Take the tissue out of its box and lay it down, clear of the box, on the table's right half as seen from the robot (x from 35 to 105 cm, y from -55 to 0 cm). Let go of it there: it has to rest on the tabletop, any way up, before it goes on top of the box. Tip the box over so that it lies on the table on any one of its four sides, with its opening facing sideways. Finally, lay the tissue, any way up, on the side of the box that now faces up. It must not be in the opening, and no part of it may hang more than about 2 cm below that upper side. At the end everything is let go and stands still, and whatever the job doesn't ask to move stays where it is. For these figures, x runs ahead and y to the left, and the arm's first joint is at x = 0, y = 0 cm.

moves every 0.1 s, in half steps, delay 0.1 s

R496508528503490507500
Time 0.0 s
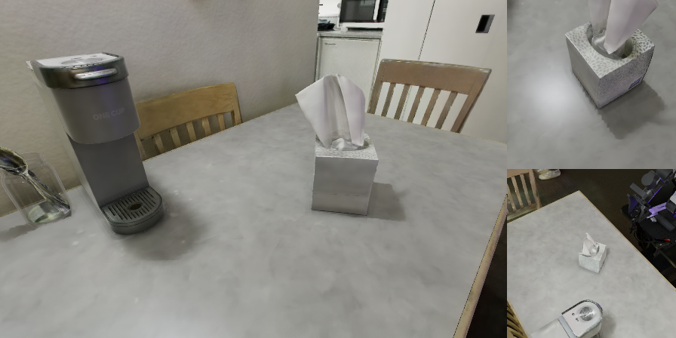C532 R580530319446566552571502571073

R492518556507480516500
R491522561507476516500
R480542563507466516500
R471558561503458515500
R471560549501460513500
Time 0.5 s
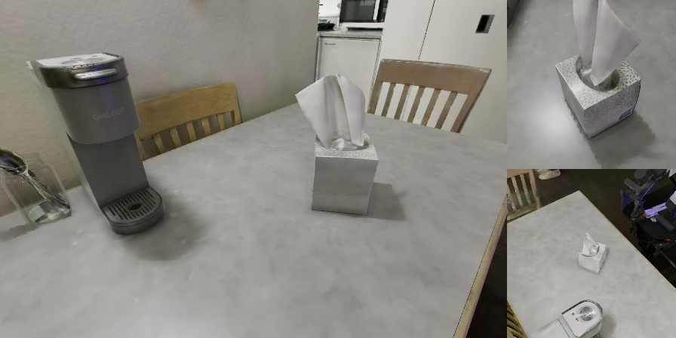C532 R580529332434555551564504577073

R476560554503460515500
R474554556506458518500
R476548548505462517500
R478554555505462517500
R476548556506458520500
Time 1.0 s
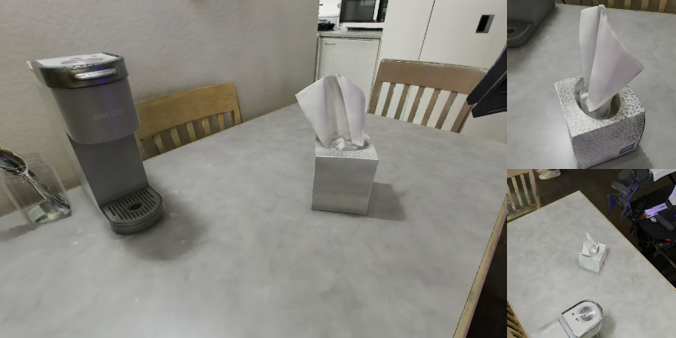C532 R578534345422546542550507586073

R479540551506462520500
R479530559510462521500
R478516557513464523500
R478510557515464524500
R484514536509474516500
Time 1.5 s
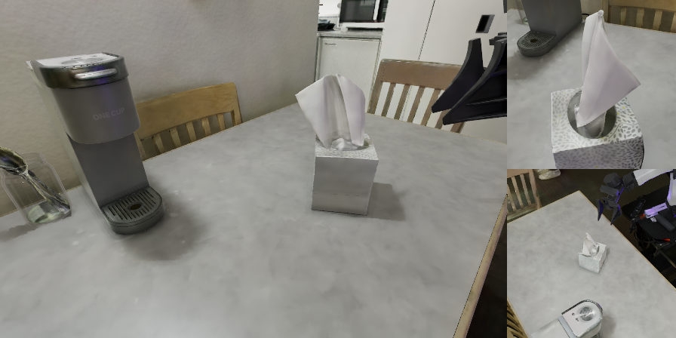C532 R576541358409533526530508595073

R488516526505476513500
R487516522504478511500
R490520527504480511500
R495528523502484509500
R496530518498486508500
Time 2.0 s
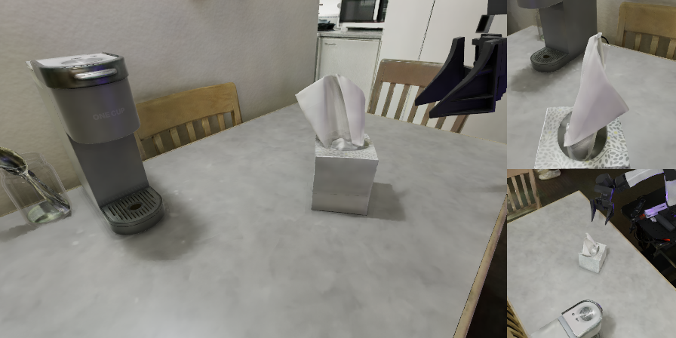C532 R574541364405525518520504598073

R497528516499488506500
R496526518499488506500
R498526518499488506500
R498528518499490506500
R500530510497492503500
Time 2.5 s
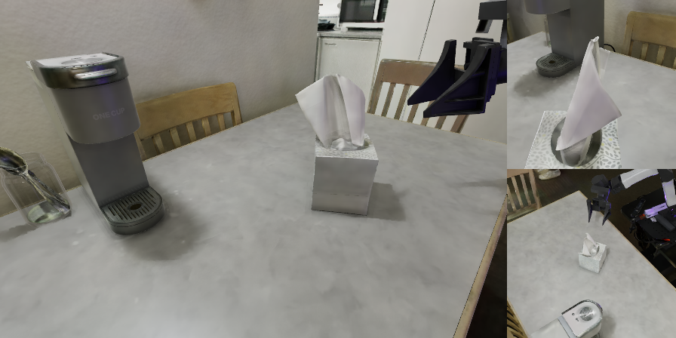C532 R573541368403521513514503599073

R501528504496494501500
R500526502496496501500
R502524502494496501500
R502528500494496501500
R502528500494496501500
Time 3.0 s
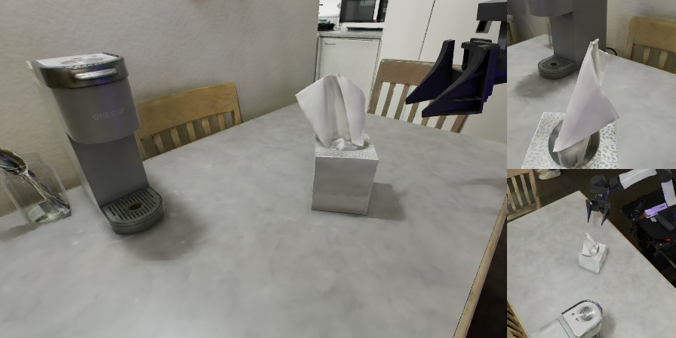C532 R573542368403520511512502599073

R502528500494498499500
R502520500
R500508498
hold
hold
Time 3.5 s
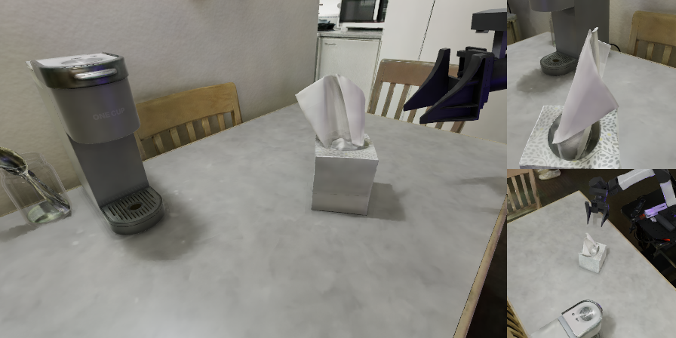C532 R573545368403520510511504599073

hold
R471504500491500512500
R441506500487498524500
R436508501486498526500
R420514491482496529500
R408506489481496533500
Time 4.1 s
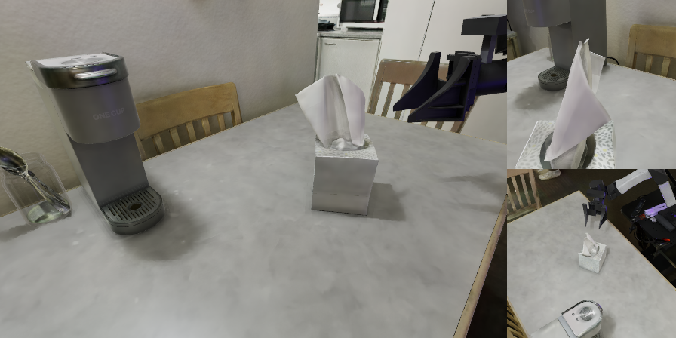C532 R566546371401511510511510599073

R422496492486498530500
R420492493487500524500
R416486499490504518500
R423482506495506515500
R414476512498506512500
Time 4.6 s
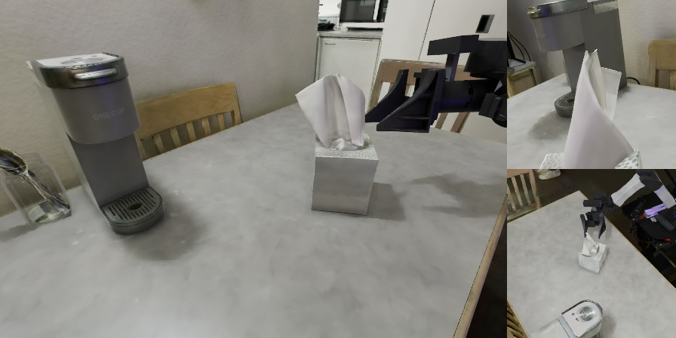C532 R551549369400500505505518598073

R411474516498508510500
R431478516499508506500
R440488512497508503500
R447498511493508503500
R456506513492510500500
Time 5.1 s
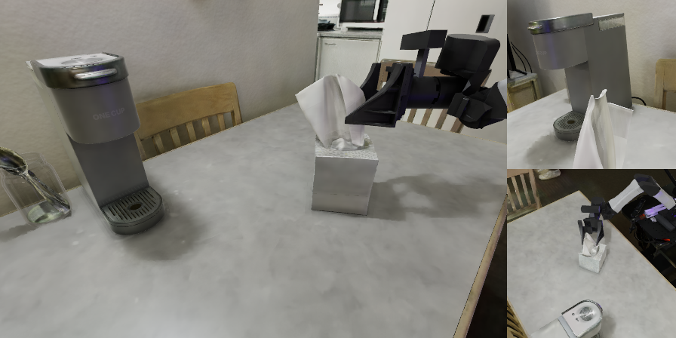C532 R539544371400495504504514599073

R462510506488508499500
R473512502488506498495
R483508505490506498495
R487508503490506498495
R489508504490506498495
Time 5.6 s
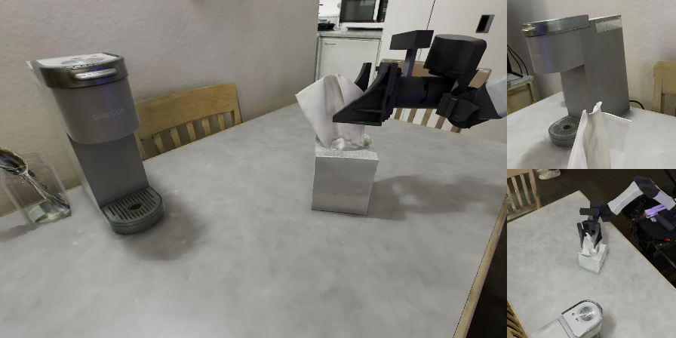C532 R535545371400496505505515599066

R487508501492506500495
R487506501492506500495
R489506502494504501495
R492506498494502499495
R496504499496502499495
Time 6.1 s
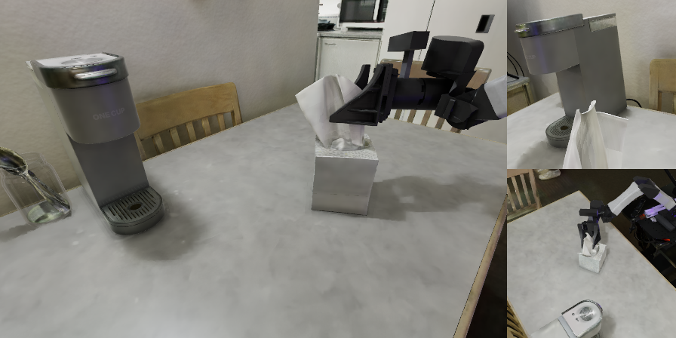C532 R534546371400496508507518598051

R500500500498500500495
R500498500500500500495
R500498500500500500495
R500498500500500500495
R500498500500500500495
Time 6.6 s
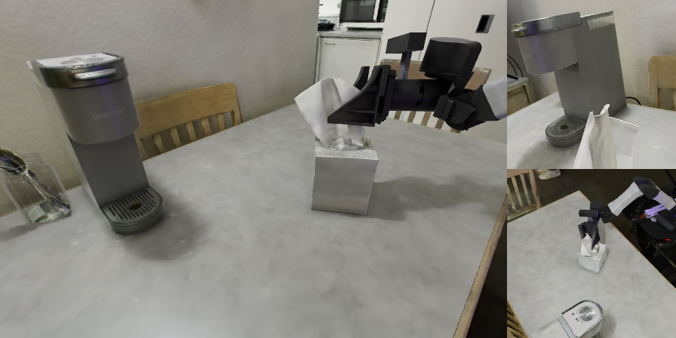C532 R534546372400496508508519598041

R500498500502500500495
R500498500502500500495
R500498500502500500495
R500476500502500500507
R500456500
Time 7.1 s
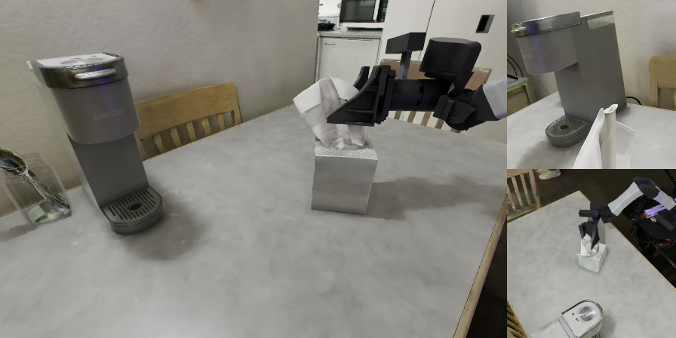C532 R534546372400497509508520598041

R504436499
R509418498
R522398494
R532374493507500504500
R530380492511498506500
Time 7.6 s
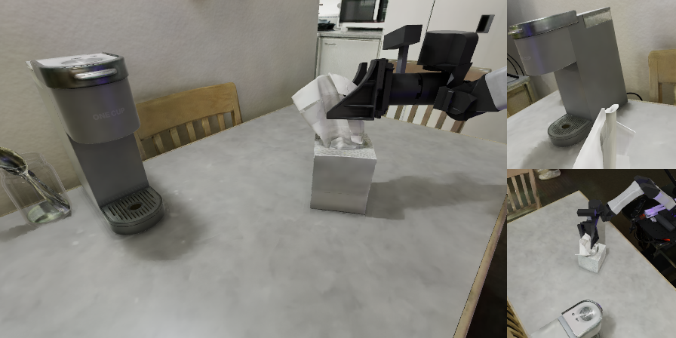C532 R534542372400500509508524597040

R526402493511498506500
R522434494509498504500
R518462492
R516466491
R516462491
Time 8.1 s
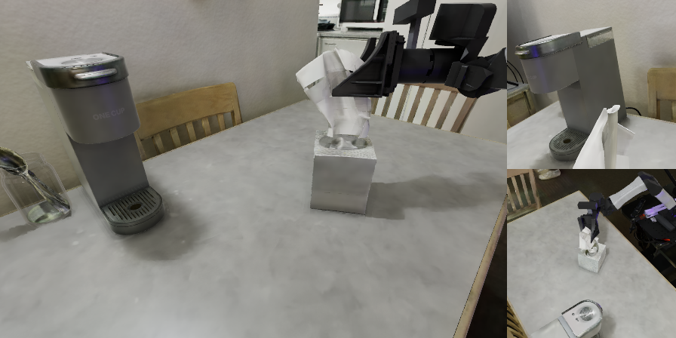C532 R535534372400498509509521597040

R514462491505498503500
R512464492507498504500
R506476493
R501498496
R498514500
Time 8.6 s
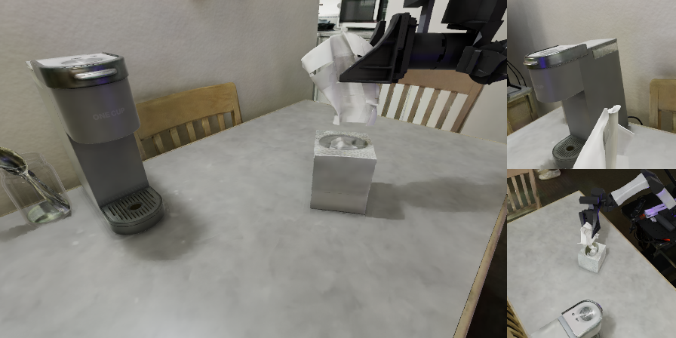C532 R537527371400496508507518598040

R498516502
R498516502
R498516502
R498516502
R498516502
R498516502
R498514502
R498514502
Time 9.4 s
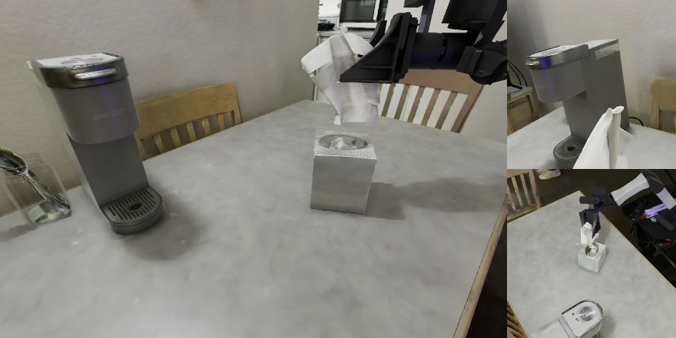C532 R537527371400495508507518598039

R498512502
R497512503
R497510503
R499510504
R499508504
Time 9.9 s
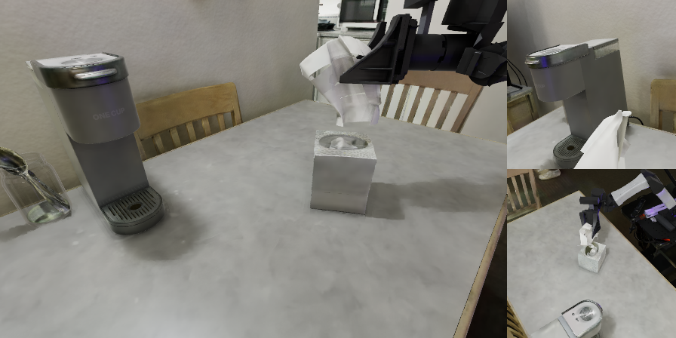C532 R537528371400496508507518598039

hold
hold
hold
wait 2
R532476513500508492500
R562456527499516484500
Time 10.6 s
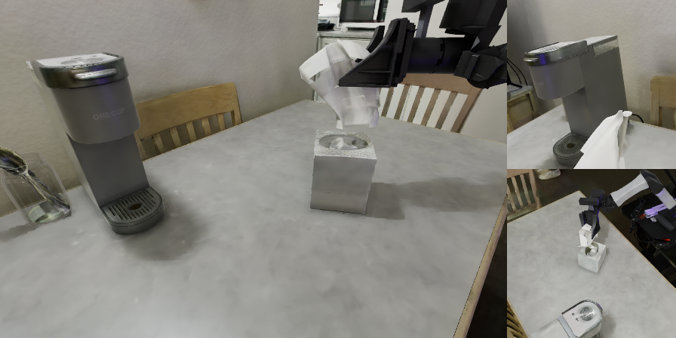C532 R537529371400496508507519598039

R584444536499522475500
R598416539505526475500
R579402525512522480500
R570420515515524477500
R570452515510526471500
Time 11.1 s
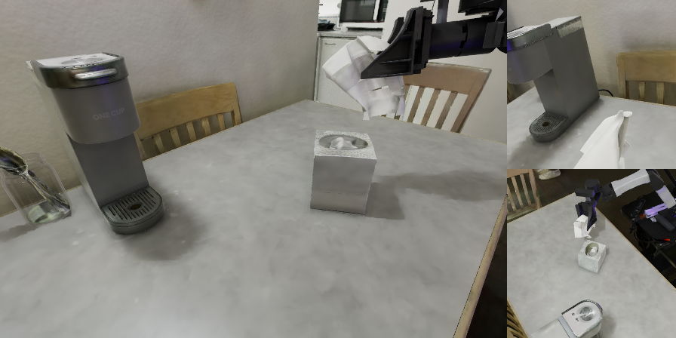C532 R551527379402510519521521595039

R572494517506532462500
R577516522505536458500
R585526524507540457500
R589522525510542455500
R589520523511542455500
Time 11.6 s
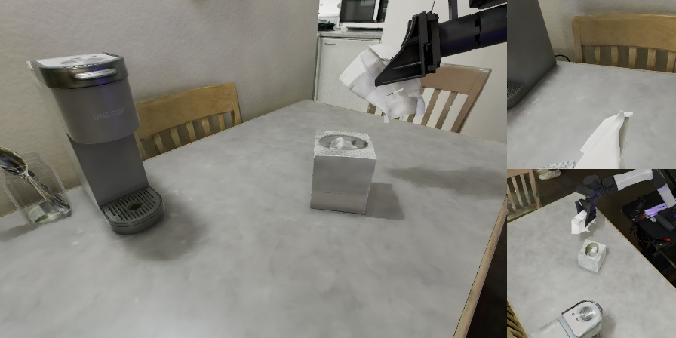C532 R562535384413533537543513589039

R590526521510542453500
R592536521506542452500
R594542520504542452500
R594544520504542452500
R594546518505542450500
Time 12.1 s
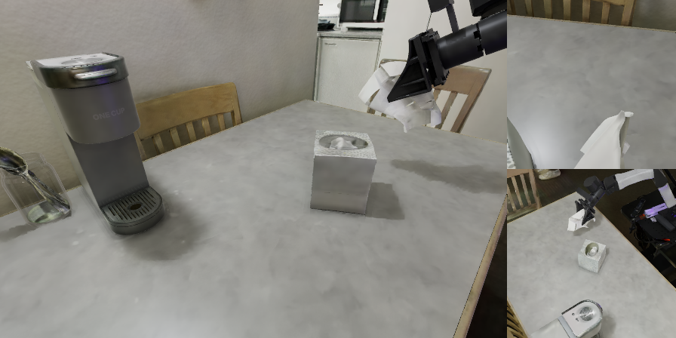C532 R575545390435551556564497577039

R594546520505542450500
R594550520503542449500
R592558520500540451500
R588572517497540448500
R587586514495540448500
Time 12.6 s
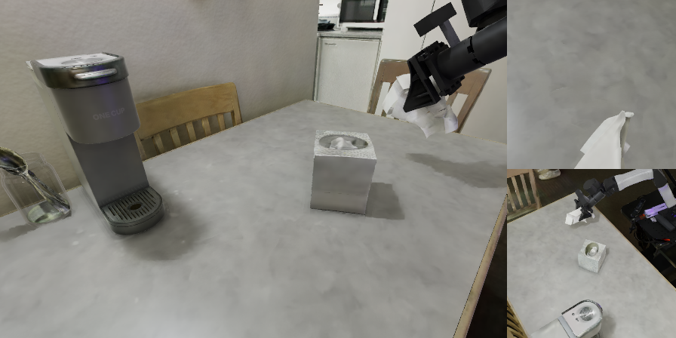C532 R589552395461561569577479561039

R585584514495540448500
R583572514497540448500
R581562515499538449500
R568550515500536451500
R556538516503534456500
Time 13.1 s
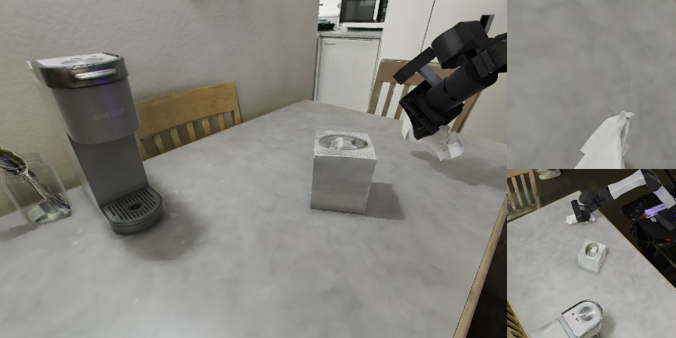C532 R604572399501570571580457542039

R537522510504528462500
R522512505505524468500
R512500501505518475500
R508494500504514480500
R506488499503512486500
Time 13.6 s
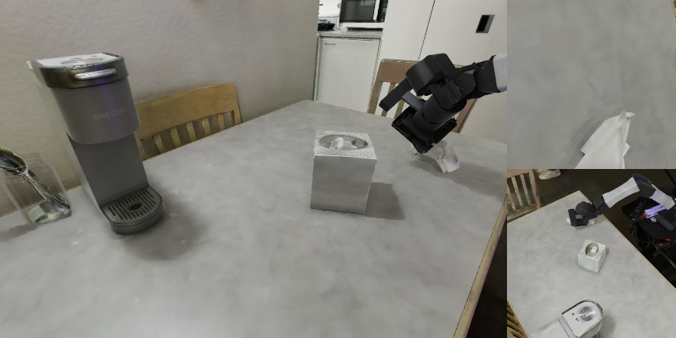C532 R608580400520568570576443533039

R506486501504510491500
R504486499503508495535
R500486498501506494535
R498486498501504496523
R497488497
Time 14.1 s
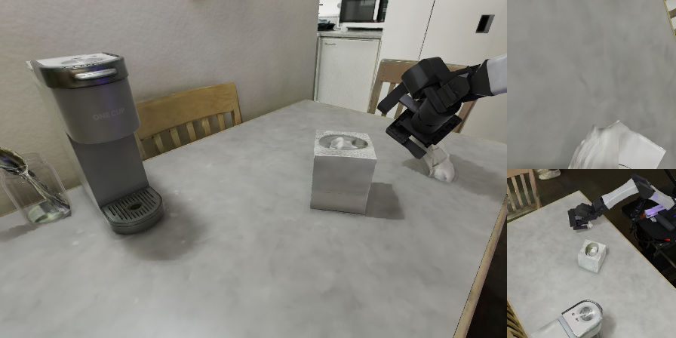C532 R610580401526567570575440529075

R497488497
R497488497
R497488497
R498492500
hold
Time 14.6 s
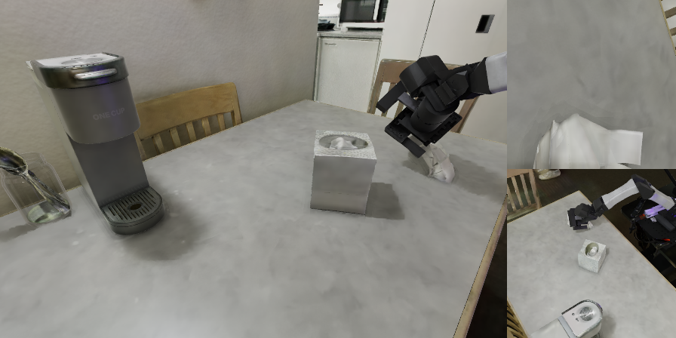C532 R609578400527566570574439529074

R493476476
R485454454
R477432436500496502500
R473406423501494506500
R475380433503484515500
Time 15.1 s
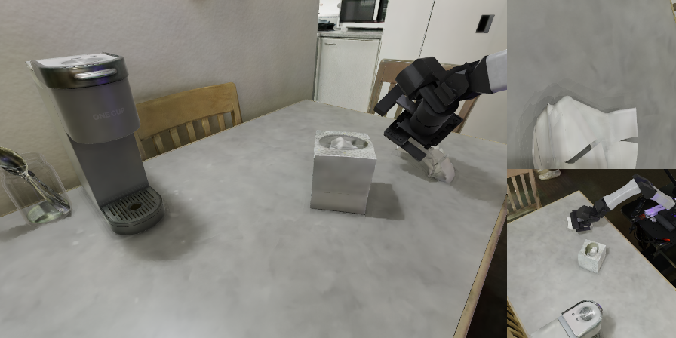C532 R606576393527568568572439532074

R481370445501476523500
R477390452498468530495
R467418452491460531495
R455452450486452530495
R450476448484450529495
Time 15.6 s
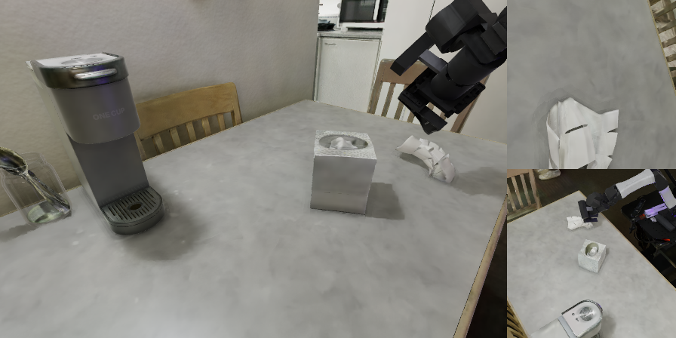C532 R600556386509569572576449540067

R445482450484448529495
R445478452486448530495
R442466453489448532495
R442460453491448535495
R445458452491448535495
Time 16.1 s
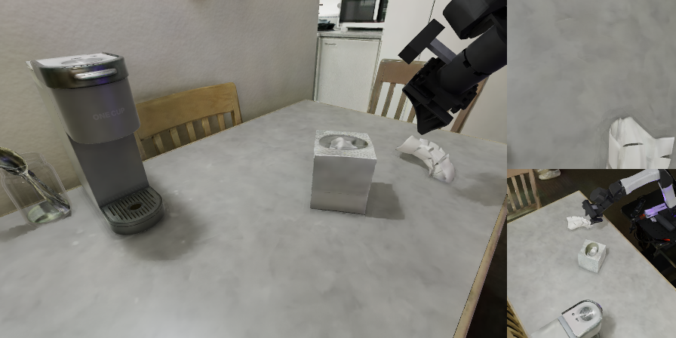C532 R588554379476574563569468565053

R445458452491448535495
R446460448491448533495
R444458447491448533495
R444454447493448535495
R444446447494448536495
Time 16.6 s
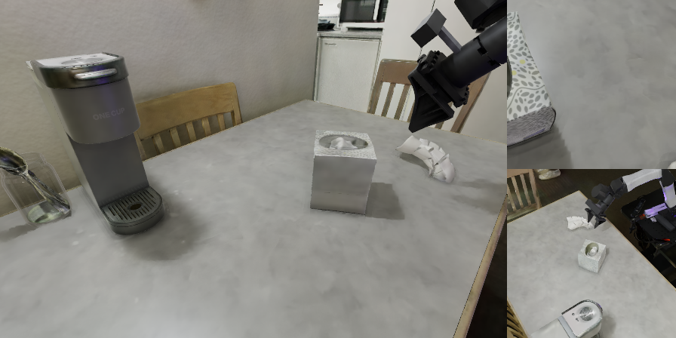C532 R577552372448572546554486583039

R446440454496452536495
R453438459499456533495
R458436467502462531495
R474444478505472524495
R479454481504476521495
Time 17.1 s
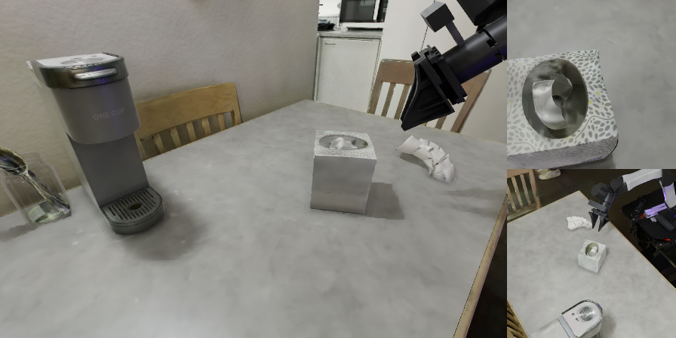C532 R568548365429564529537498593030

R485460485505478517495
R484460486505478517495
R484462488505480517495
R486466489503480517495
R486472489503480515495
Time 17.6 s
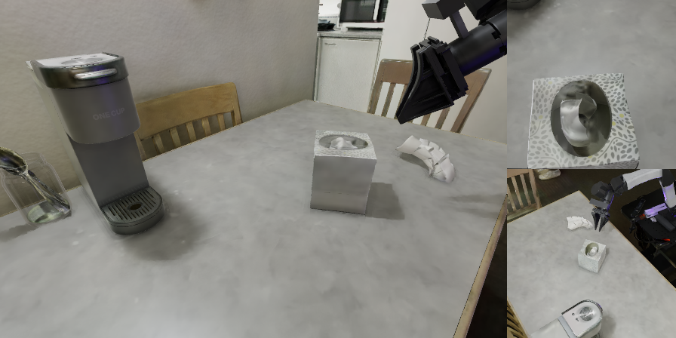C532 R564545363423559522528502596019

R490476492503482513495
R495486495502486511495
R499492496500490508495
R502494498501492506496
R504492501503494505500
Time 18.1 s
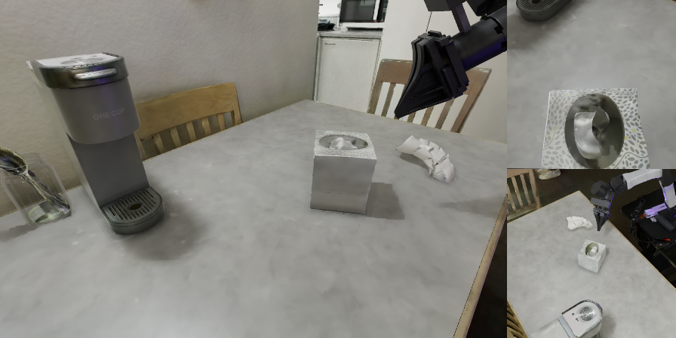C532 R562543362420557518524503597003

R504490501503494505500
R504492501503496505500
R502492500
R500494500
R498496500502498502507
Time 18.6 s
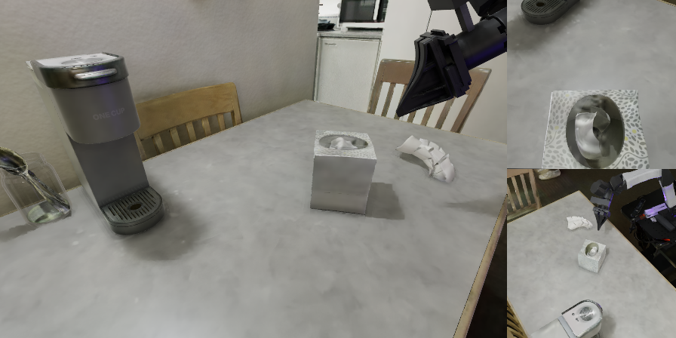C532 R563542362418555516522503598000

hold
hold
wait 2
R474504507502502500490
R448508514
R428512522
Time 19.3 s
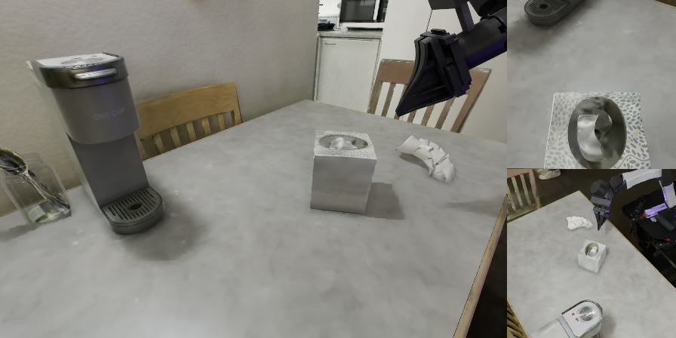C532 R562542362417554516521503598000

R411518526
R413524523500506498500
R421526524500510498500
R438536524500512498500
R450544524500512498500
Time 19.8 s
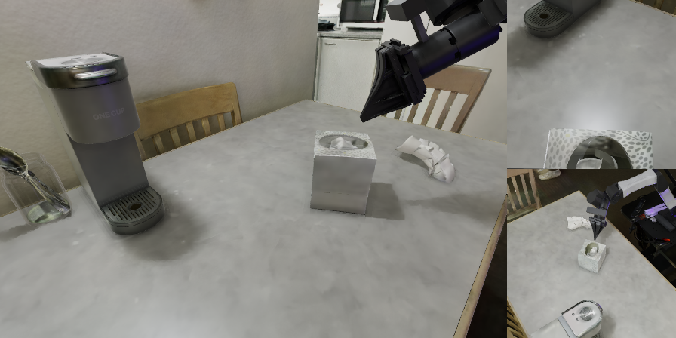C532 R546546365417554515519502598000

R461556520500510498500
R467564520500508498500
R470564514500508498500
R474568509498508498500
R479566502497506495500
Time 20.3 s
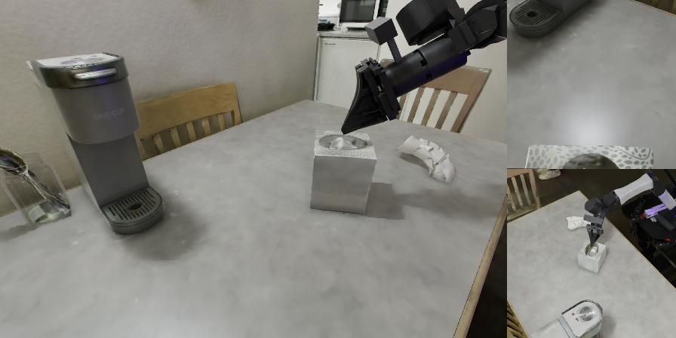C532 R541554368417553517520501598000

R482560500497506495500
R509548494497506495500
R535540487495506495500
R555532481495506495500
R565502483
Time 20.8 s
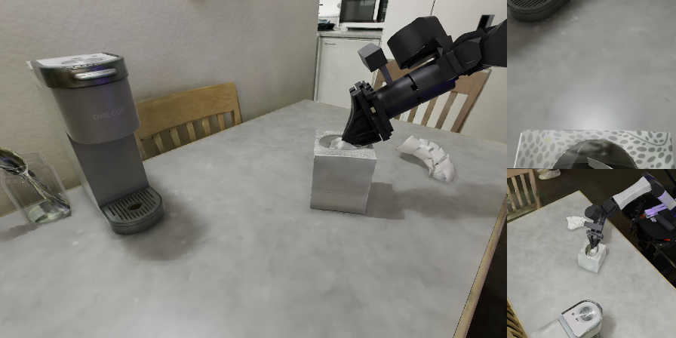C532 R541562367417554516521502598000

R576506479
R574514479
R570524478
R566530477
R564536477
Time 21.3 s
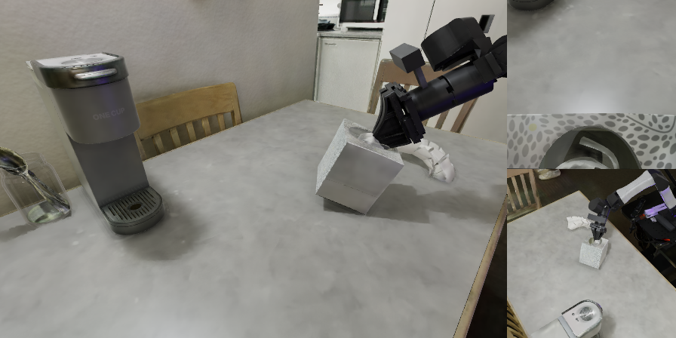C532 R555563364417553518523502597000

R563540474
R565540475
R563536472
R561524474
R558506476506496501500
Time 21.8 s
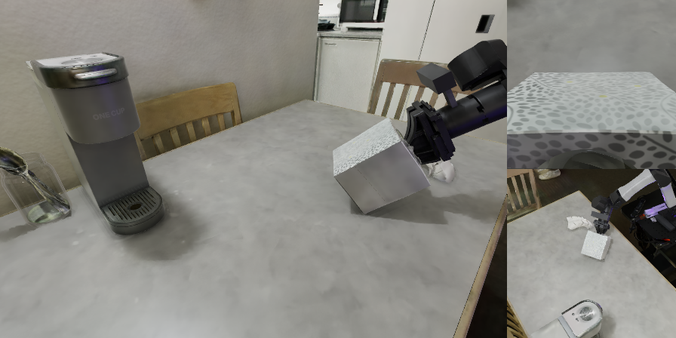C532 R570573360419557517524506597000

R557488481509496504500
R559480484511496504500
R561478484511496504500
R564480479509496504500
R569478474505496503500
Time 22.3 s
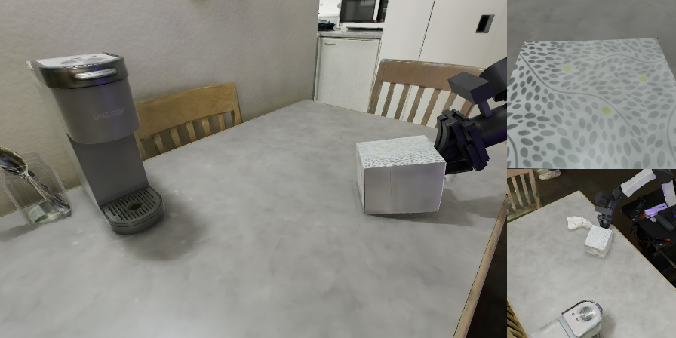C532 R583574358419555519525504597000

R573476466503494503500
R570456468500496500514
R564440467497498497506
R557450483492510490515
R554460507489520483506
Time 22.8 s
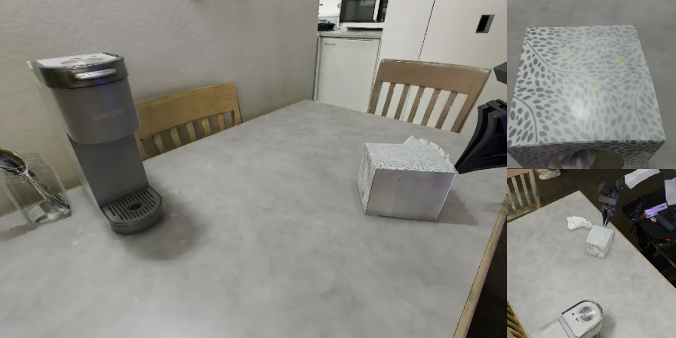C532 R596569357419555521527502596008

R553474530488530479524
R561486541485538472512
R568498545480544469523
R572510546476548468513
R569522541474546470522
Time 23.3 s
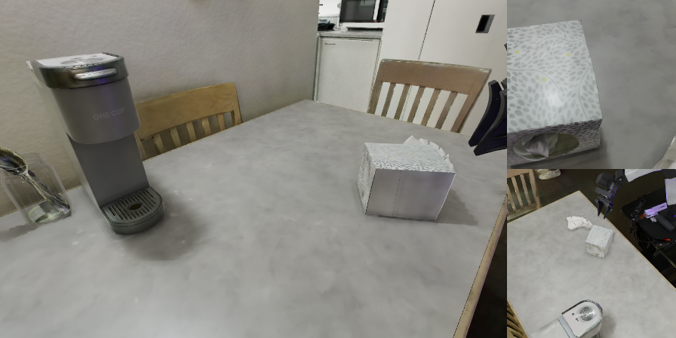C532 R605561365429563532541500591042

R565530530473544472512
R557528520474538476508
R542522507479530481500
R538518506481526484513
R534516505483524486515
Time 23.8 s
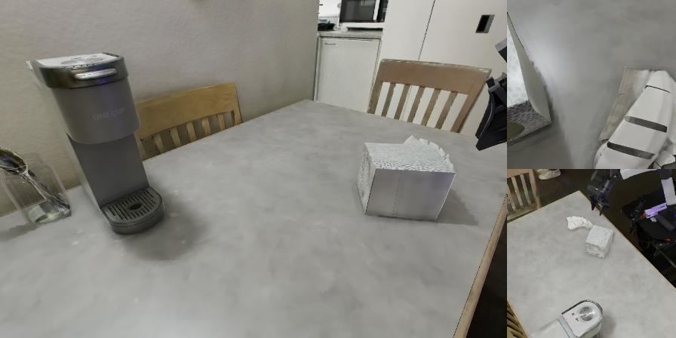C532 R614563372445574538559502581065

R531514509484522486508
R531514507486522487500
R529514506486520487500
R527514506486520489500
R527514508486520489500
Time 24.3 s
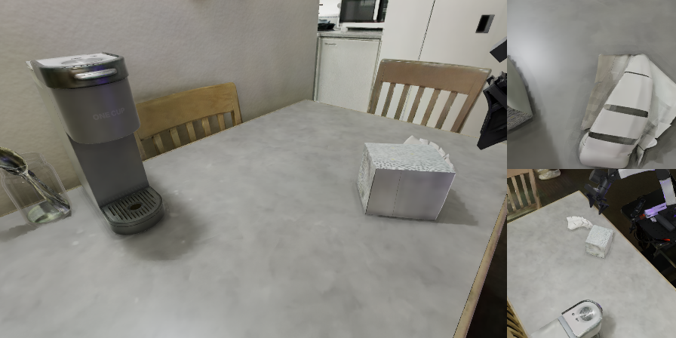C532 R617563375451578540564501577074

R524514501488516491500
R519514498490514492500
R516514493491512494500
R513512495491510494500
R511512494491508494500
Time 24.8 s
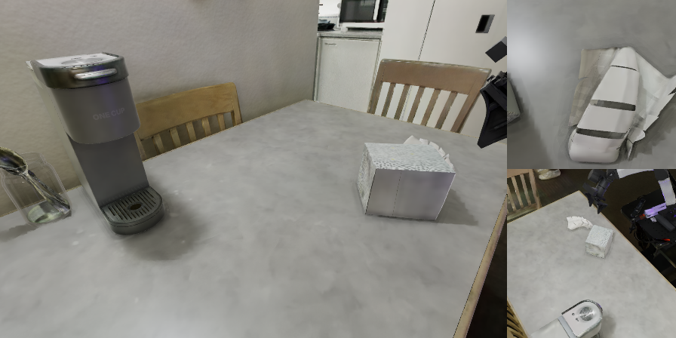C532 R619564376455579541568501574074

R511512494491508494500
R509510496493506496500
R505508497495504497500
R502502498
hold
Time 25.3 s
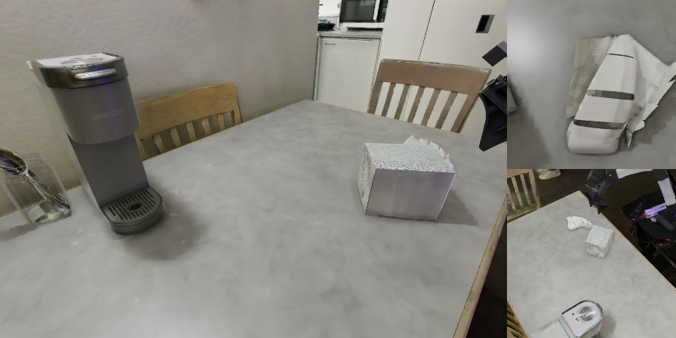C532 R621565375458582539570502571074

hold
hold
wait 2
R487524514502504500500
R474550525502508500500
R476550526502508500500
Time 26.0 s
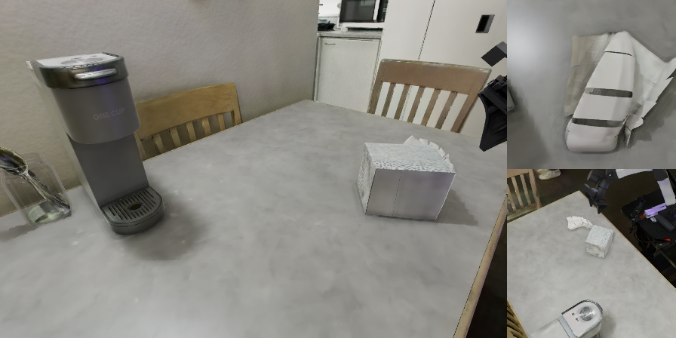C532 R621567376459583539572503569074

R467562532504508501500
R460566534504508501500
R469552530506508501500
R472550525504504501500
R477540524506504501500
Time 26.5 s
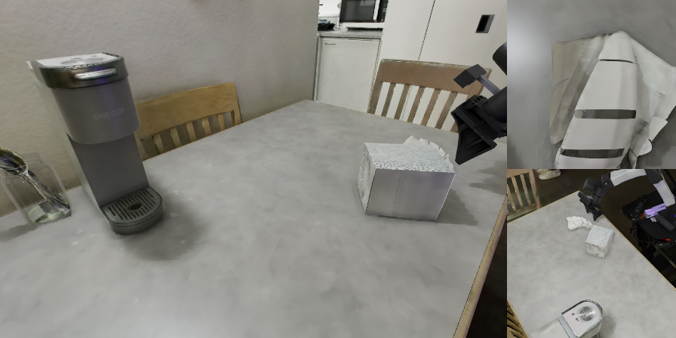C532 R616577380461583540575503566074

R476538526506502501500
R474540527
R472536525
R473526529508498500500
R477510530510498500500
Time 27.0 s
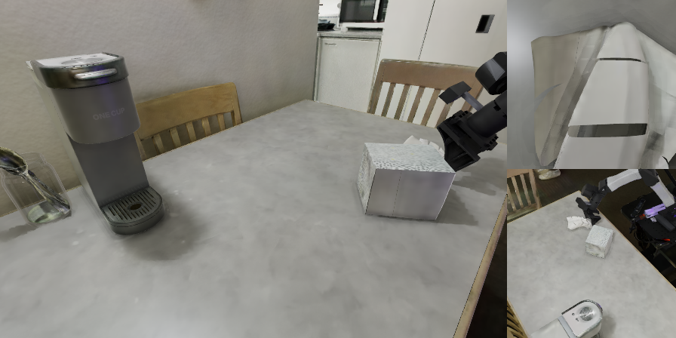C532 R614587382462584538576505565074

R479502530512498501500
R482496525512498502500
R484496519510498502500
R486496516508498502500
R487498514508498502500
